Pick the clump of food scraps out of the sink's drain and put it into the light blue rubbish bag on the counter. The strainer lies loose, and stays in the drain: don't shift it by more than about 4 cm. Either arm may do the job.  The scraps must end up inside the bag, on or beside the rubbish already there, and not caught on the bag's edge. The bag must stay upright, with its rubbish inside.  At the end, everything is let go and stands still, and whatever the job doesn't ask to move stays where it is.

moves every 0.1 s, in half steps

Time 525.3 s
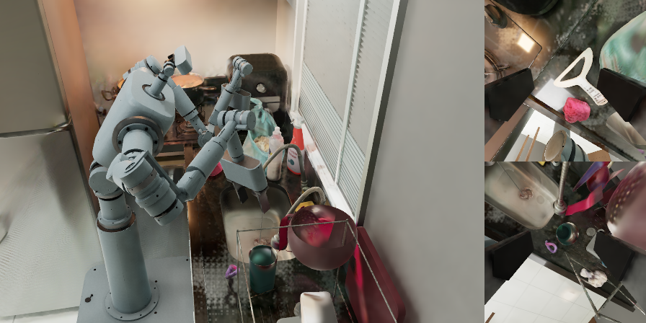C534 R505723526527596503567483428087e453653444 L487770733492600500575506435088e458764702

R500512511498502501500
R497526520496504501500 L500504500
R498554541494508502500 L500504500
R498578558492514503500
R499596566493514505500 L500504500
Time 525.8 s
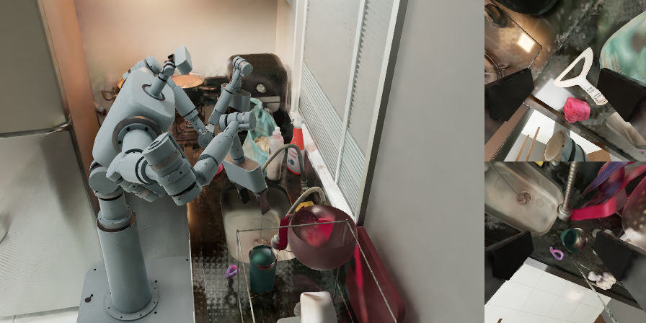C534 R506734537528596499560481422087e464648455 L487770733492600500575506435088e458764702

R500604570495514504500e598460605
R501610568496510501478e595476608
R502612563500508500478
R504616563504506501492
R505618566504502501500
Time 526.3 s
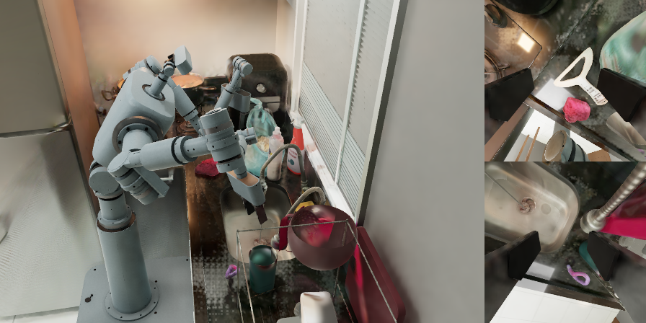C534 R509762556529596499552483416067e488647479 L487770733492600500575506435088e458764702

R505616566506498500500
R505616566508494499500
R503616567511488500500e560570572
R504614571513484500500e553576564
R506612570510480498500
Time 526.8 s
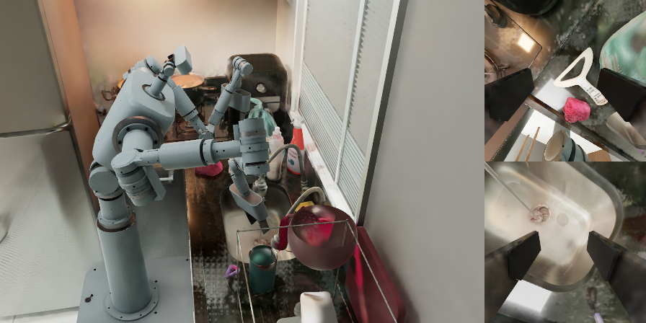C534 R513791576531594513560491420067e504665497 L487770733492600500575506435088e458764702

R503612573510474498500
R503608578513470500500
R503602578513466500500
R502594576510466498500
R501590574508464499500
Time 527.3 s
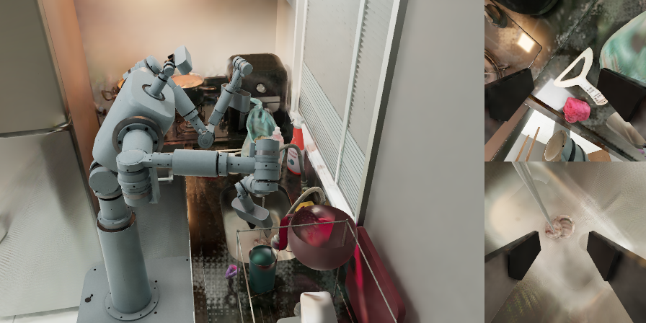C534 R515816597526591532581498441067e511686508 L487770733492600500575506435088e458764702

R499572562506468500500
R500556547506476500500e505546530
R496538531504484501500e502532518
R498526518501490502500
R496514508
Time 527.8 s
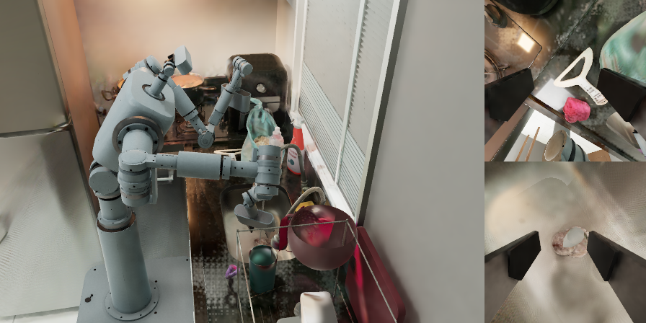C534 R516827608519589541590500457067e512694514 L487770733492600500575506435088e458764702

R498506501
R497504499
R497504497
R495504498
R497502499
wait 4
R499512504
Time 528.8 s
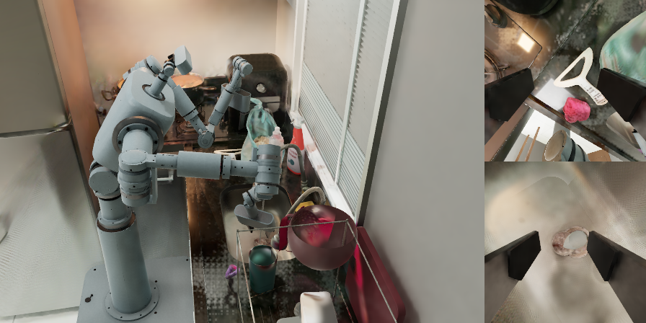C534 R516828608519589540590500457067e513695515 L487770733492600500575506435088e458764702

R500524506
R500538506
R502544506
R499540504
R499532503
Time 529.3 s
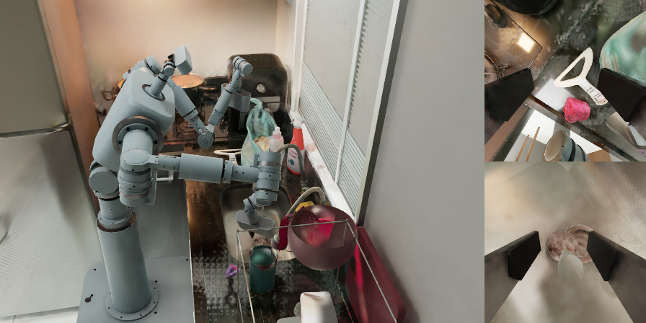C534 R516837609519590540590500457067e512702518 L487770733492600500575506435088e458764702

R498522501
R498514501
R500506500500500500460
R500502500500500500460
R500500500500500500477
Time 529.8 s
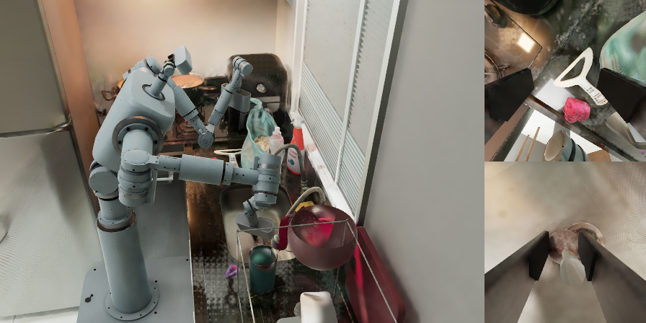C534 R516839609519590540590500457039e512704518 L487770733492600500575506435088e458764702

R500500500500500500489
R500500500500500500489
R500500500500500500489
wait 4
R498482501
R496464499
R477432502501508502490
R459408504501516502490
